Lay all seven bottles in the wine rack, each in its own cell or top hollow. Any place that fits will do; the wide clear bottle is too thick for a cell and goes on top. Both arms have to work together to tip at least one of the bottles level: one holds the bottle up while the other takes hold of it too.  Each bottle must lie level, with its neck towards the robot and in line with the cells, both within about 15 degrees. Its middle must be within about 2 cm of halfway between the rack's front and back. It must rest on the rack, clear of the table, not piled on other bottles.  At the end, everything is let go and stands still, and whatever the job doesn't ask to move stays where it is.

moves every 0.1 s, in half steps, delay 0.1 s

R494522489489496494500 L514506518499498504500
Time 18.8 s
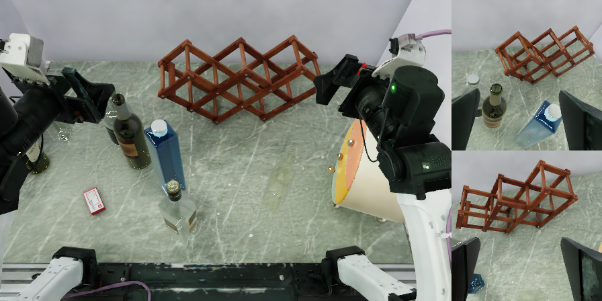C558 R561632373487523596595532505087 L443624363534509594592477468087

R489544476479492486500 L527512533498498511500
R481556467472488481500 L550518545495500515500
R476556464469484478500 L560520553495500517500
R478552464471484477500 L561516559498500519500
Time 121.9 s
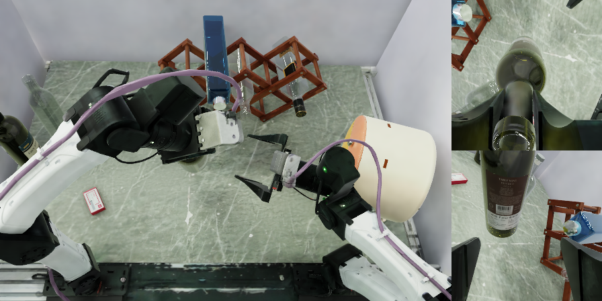C558 R516672353405497530527446580086 L489653348546579541518537409028

R495502497 L529482484525522511490
R495502497 L528486488522520510490
R495502497 L525490495518516509490
R495502497 L521490504518510507490
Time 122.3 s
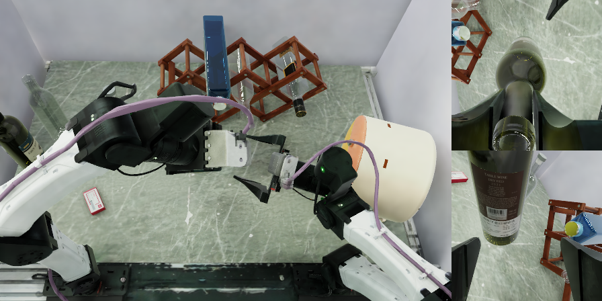C558 R515674353404497529526444579086 L494651341550578538503543410028

R495504497 L520490510517506505490
R497504496 L520492510515506505490
R498506498 L523492512515506505490
R500506500 L523492512515506505490
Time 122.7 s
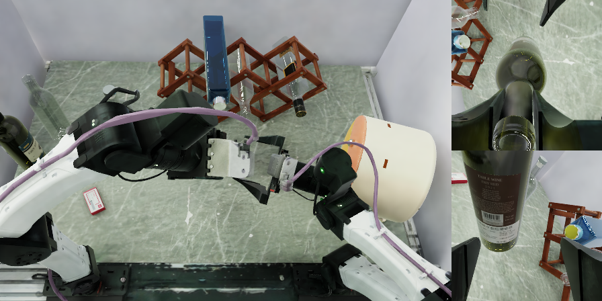C558 R514673352404497528525443578086 L495650338552577537498544410028

R500504502 L525494511515506505490
L524498516513504505490
L518500521513500505490
L517500523513498505490
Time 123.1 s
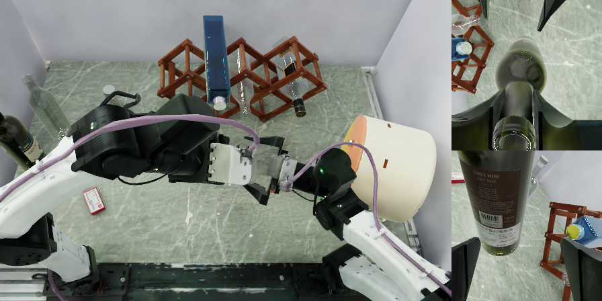C558 R514674352404497528524443578086 L497649336554576536495546411028

L515500524513498505490
L515498524511498504490
L513500524511498504490
L513500524511498504490
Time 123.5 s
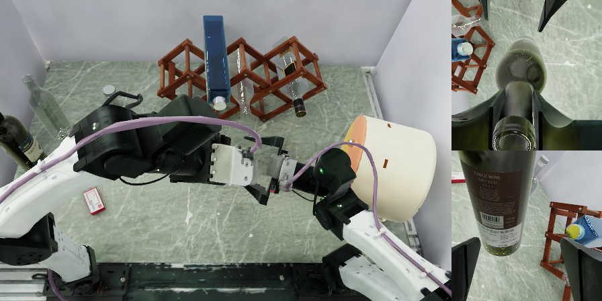C558 R514674352404497528524443579086 L497649337553576537494547412028

L508498519509498502490
L507494513506498499490
L505492507
L505492503
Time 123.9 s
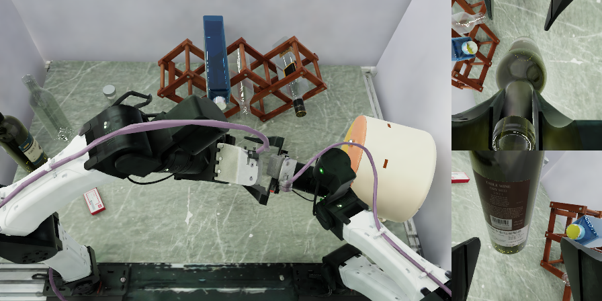C558 R514674352404497528524443579086 L498650339550577540493550413028

L504494501
L502496500
hold
hold
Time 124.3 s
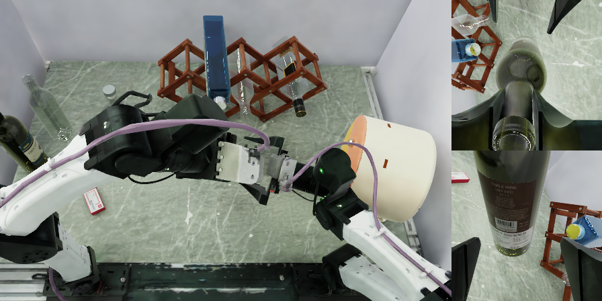C558 R514674352404497528524443579086 L499649339551576541494550414028

hold
R480494500498494500500
R459488498496488499500
R437488500493482497500
R425482505491480496500
R425474511493482497500
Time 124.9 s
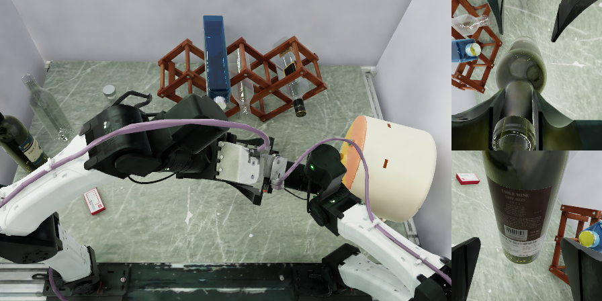C558 R508677351402501521517447583086 L499649339551576541494550414028

R427470511496482499500
R438470508499486494500
R448474504500490490500
R467474500502494491460
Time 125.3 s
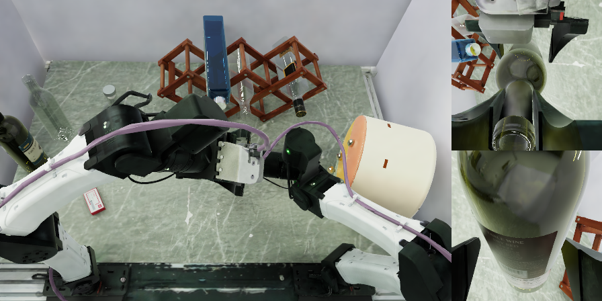C558 R498677354401506514509450586086 L499649339551576541494550414028

R484482499501498494460
R494492501499500496460
R495494497499498496460
R495494497499498496460
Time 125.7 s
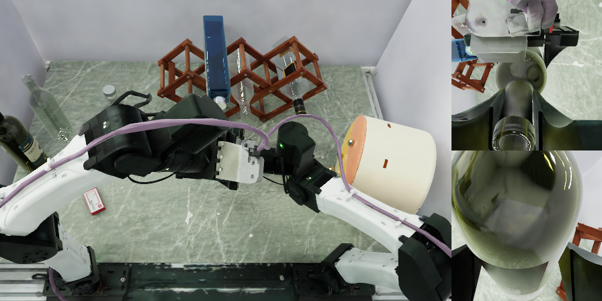C558 R495675354401508512507449586074 L499649339551576541494550414028

R495494497499498496460
R494492501516498497490 L502496502516496497490
R495490503532498498490 L505492503531492492490
R495490503549498498490 L502502491547490491490
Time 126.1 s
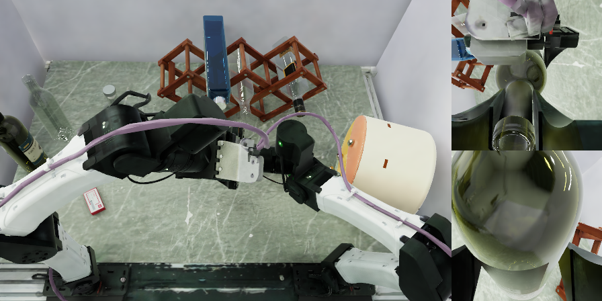C558 R495674354401509512506448585074 L499649339551575543496552415028

R496492501559498498490 L503506483557488491490
R496494501563496500490 L504514479562490492490
R500496498564496502490 L508518478562490492490
R502500498564498502490 L510522478562492492490
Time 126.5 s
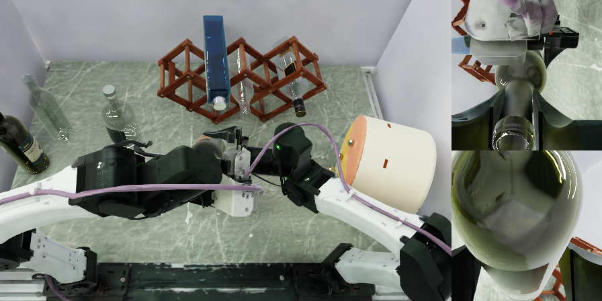C558 R494673355401508513503429571074 L497652334552561560498571429028

R502498498564498502490 L510522478562494492490
R502496498564498502490 L510522478562496494490
R502494498566498501490 L510522478562496494490
R501496496562498502490 L510524478558496495490
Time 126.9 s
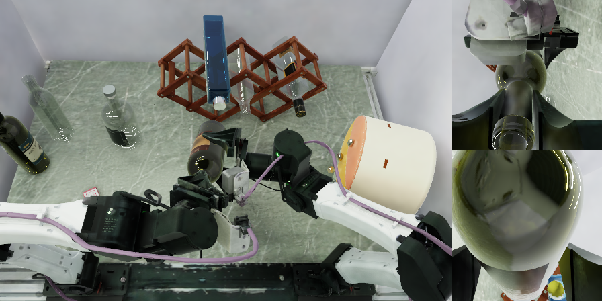C558 R493674355401506513501413550074 L497659330552543574500587450028

R499498496557498501490 L508524480555496497490
R499500496549498500490 L507522482548498496490
R497500496545496501490 L507520484542498498490
R499504494539496500490 L505518487536500499490
